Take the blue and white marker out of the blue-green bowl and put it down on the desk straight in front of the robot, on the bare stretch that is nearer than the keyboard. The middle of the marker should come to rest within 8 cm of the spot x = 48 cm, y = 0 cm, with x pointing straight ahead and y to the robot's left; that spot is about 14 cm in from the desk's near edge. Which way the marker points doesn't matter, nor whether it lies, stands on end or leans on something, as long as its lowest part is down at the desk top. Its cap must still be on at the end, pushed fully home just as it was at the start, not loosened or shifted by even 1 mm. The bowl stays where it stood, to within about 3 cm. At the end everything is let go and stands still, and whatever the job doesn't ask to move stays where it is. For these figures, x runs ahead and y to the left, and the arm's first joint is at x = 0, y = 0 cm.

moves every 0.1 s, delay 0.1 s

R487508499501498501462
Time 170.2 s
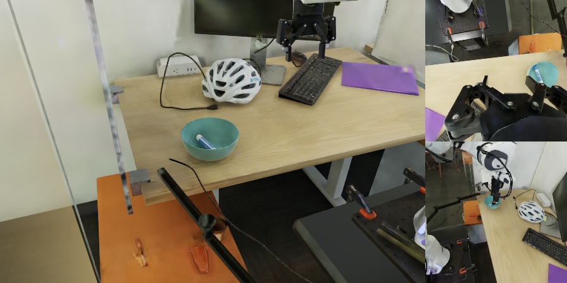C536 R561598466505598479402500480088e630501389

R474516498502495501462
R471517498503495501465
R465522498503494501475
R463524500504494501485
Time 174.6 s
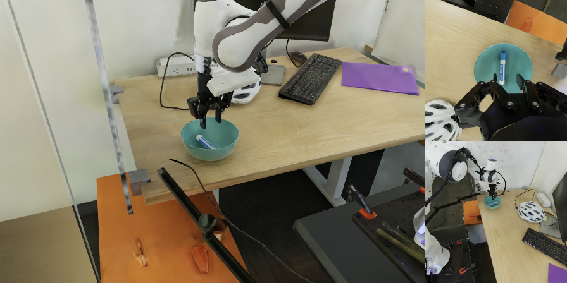C536 R499643462499600502418500442050e596521419

hold
R501514503
R500529507501500501500
R500529507
R500535505
R500534502
R500530502
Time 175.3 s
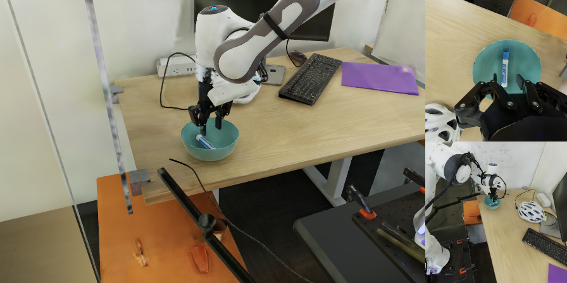C536 R499652464498600502418500442050e593524422

R499526501
R499517501
R498514502
R498511502
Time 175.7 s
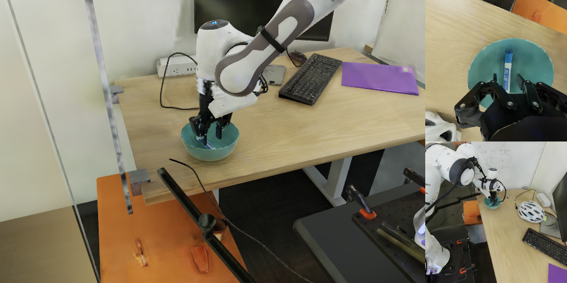C536 R499659464498600502418500442050e591528424

R498510502
R499511501
R499511501
R499510501
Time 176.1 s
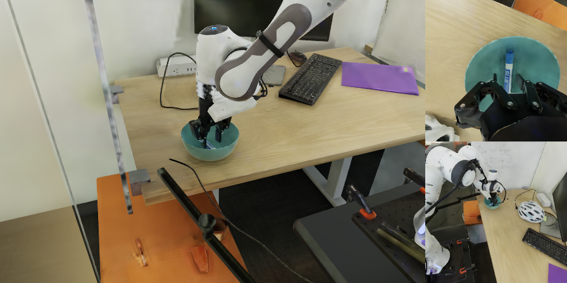C536 R499663465498600502418500442050e590530425

R499510501
R499507501
R499505501
R499502501
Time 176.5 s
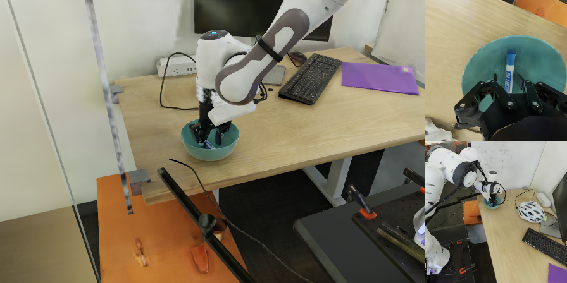C536 R499665465498600502418500442050e589531425

hold
hold
R499500501501500500460
R500500500501500500460
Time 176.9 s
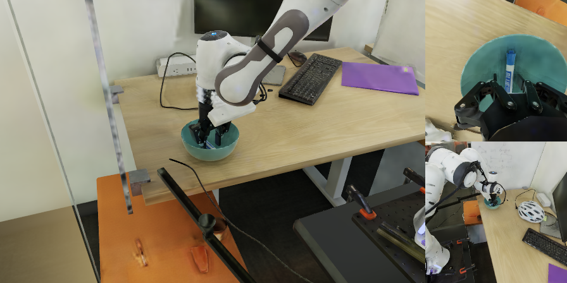C536 R499665465498600502418500442048e589531426

R500500500500500500460
R500500500500500500462
R501500500500500500472
R501500500500500500482
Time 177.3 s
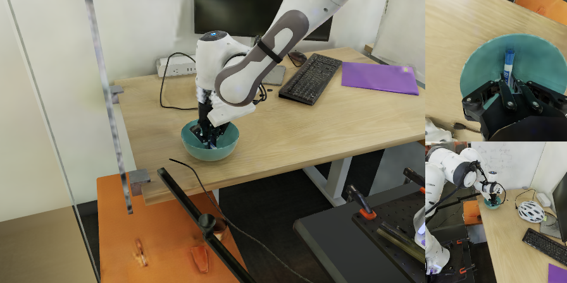C536 R499665465498600503418500442018e589531425

R501500500500500500483
R501500500500500500483
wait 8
R501485500
R501471500
R503450500
R506433500
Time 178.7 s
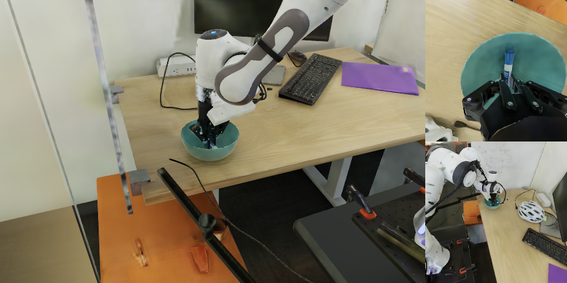C536 R498662466497600504418500442018e590529424

R521435501
R534445502497500499490
R545460503497499498490
R553476503496498498490
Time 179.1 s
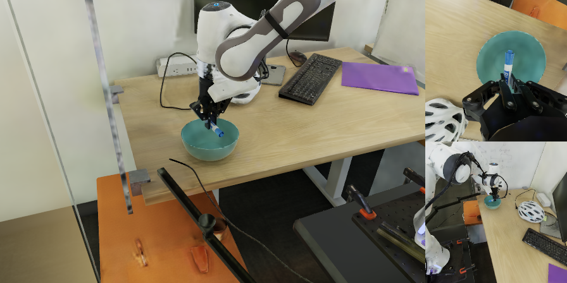C536 R502645470497600506417500444018e597522421

R557485503496497498490
R557490502496497498490
R556492503496497499490
R553493503497497500490
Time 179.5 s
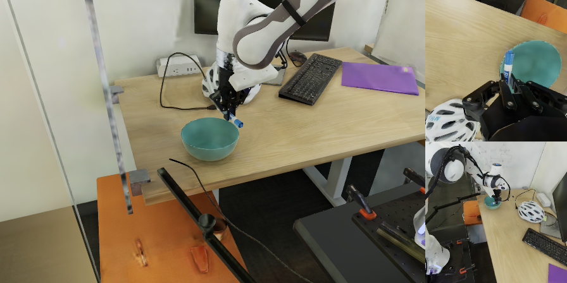C536 R517644475500600504417502444017e604516419

R551494504498498501490
R550495505498498501490
R550496505498497501490
R550497506498497501490
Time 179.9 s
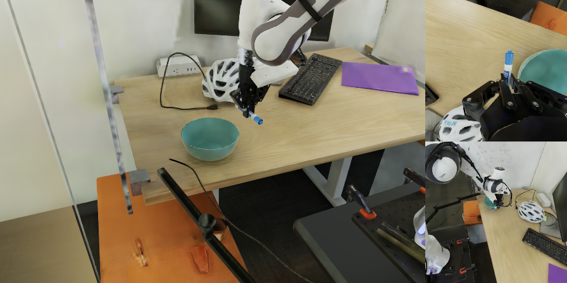C536 R531644479500600503417502444017e610513418

R550498507498497501490
R550499508
R549500508
R549501508
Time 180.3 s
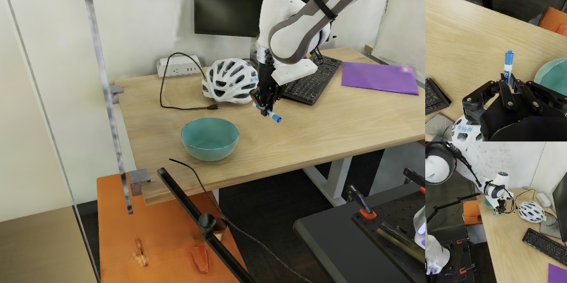C536 R545646483501600502417502444017e615511417

R548502507
R547502507
R546503507499498501490
R546504508
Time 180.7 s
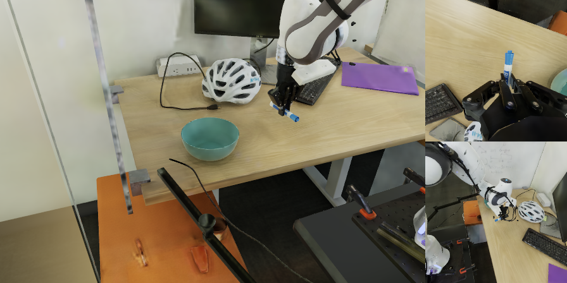C536 R560649488501600501417502444017e619510417

R545505508
R544507509499498501490
R544509509499498502490
R542511509499497502490
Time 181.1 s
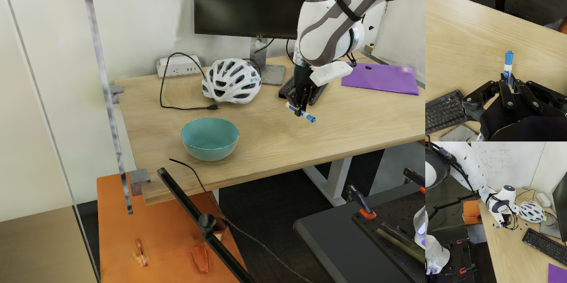C536 R574652492502600501417502445017e622509418

R539515508499497502490
R533518507499497502490
R526520506499498502490
R520519505499498502490
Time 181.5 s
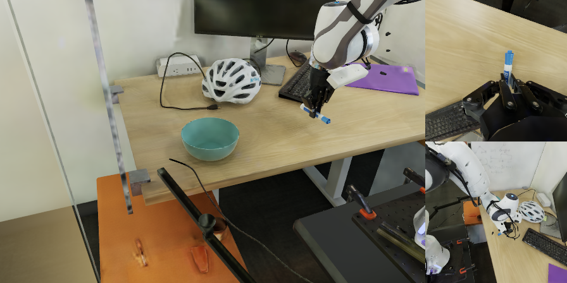C536 R586657495502600501417502444017e624510420

R512514503499498502490
R506513502499497501490
R503512501499497501490
R501512501500497501490
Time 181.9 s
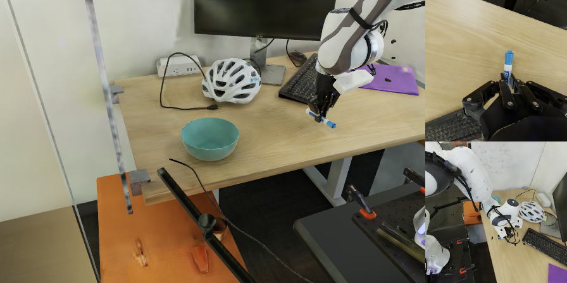C536 R589661496501600500417501445017e625512424

R501512501500497501490
R501512502500497501490
R502511502500497501490
R502511502500497501490
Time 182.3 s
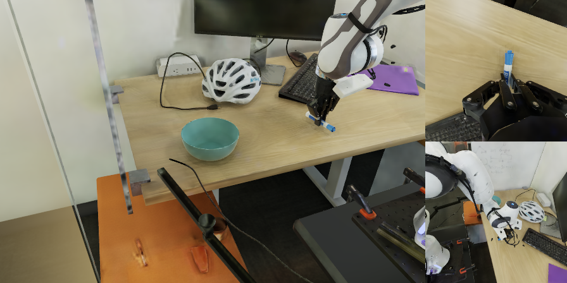C536 R589664496500600500417500445017e624513426

R502509502500497500490
R501506502500497500490
R500503502500497500490
R499501502500497500490
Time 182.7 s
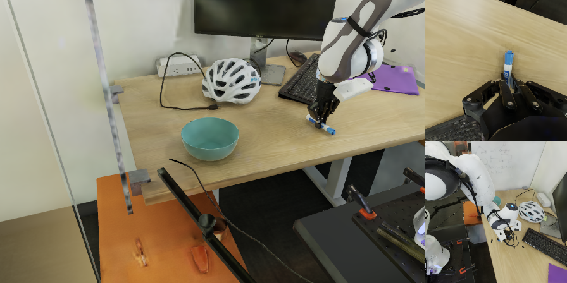C536 R590666496500600500417500445017e624514427

R499500503500497500490
R499500503500497500490
R499500503
R499500502
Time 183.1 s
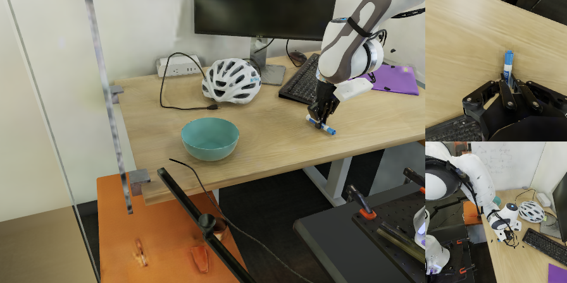C536 R590666496501600500418501443017e624514427

hold
hold
hold
R500500500500500500533
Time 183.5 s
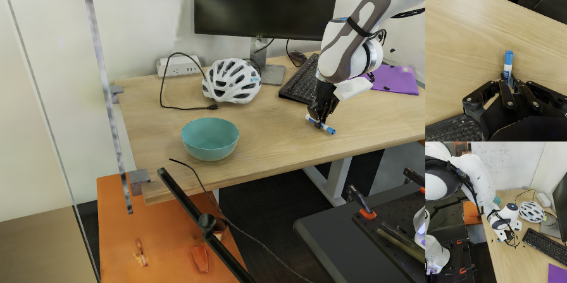C536 R590666496500600500418500442017e624514428

R500500500500500500533
R500499500500500500533
R500498500500500500523
R500491499500500500514
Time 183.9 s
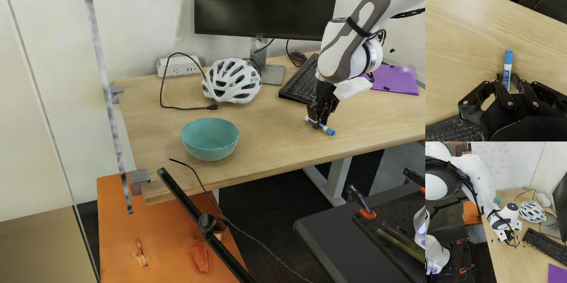C536 R590666496500600500418501442045e624514428

R500484499500500500505
R501467498
R501450497
R502435495
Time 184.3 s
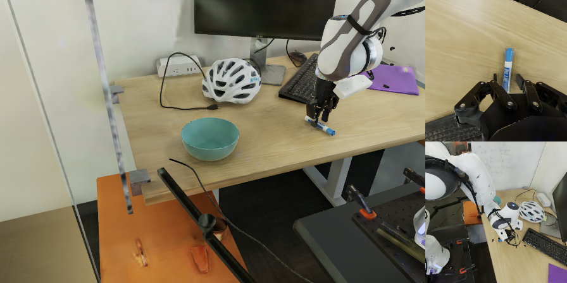C536 R589662498501600501419501442050e625512424

R502427493
R502443491
R502464489
R502484488
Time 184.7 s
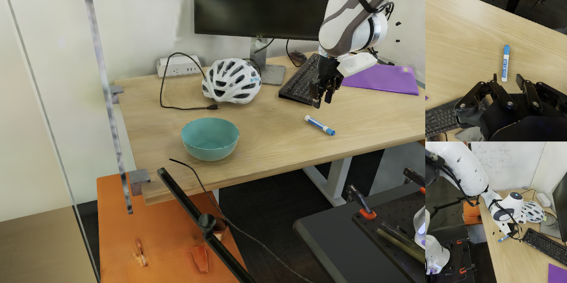C536 R589647499501600502419502442050e627508415

R502496487497501501500
R502500487497501501500
R502499488497501501500
R501498491
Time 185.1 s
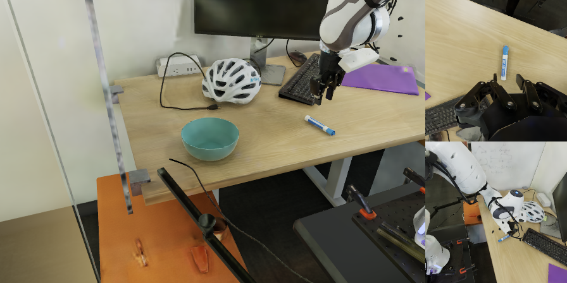C536 R590645498501600501419501442050e628506413

R501496494
R501496496
R501496498
R501497499
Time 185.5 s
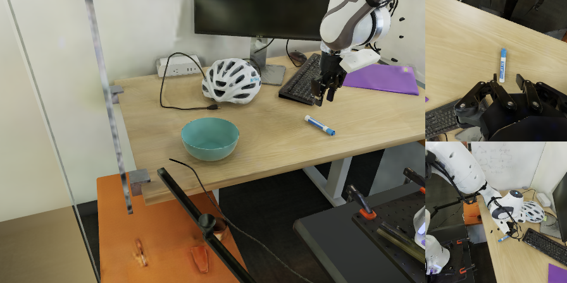C536 R590644496500600500418500442050e628506412

hold
hold
hold
R499502501
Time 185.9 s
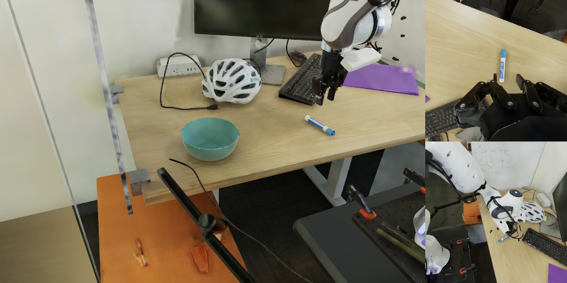C536 R590644496500600500418500442050e628506411

R499502501
R499502501
R499502501
R499502501
R499502501
R499502501
R499502501
R499502501
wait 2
R499500502
R499499502
R499499502
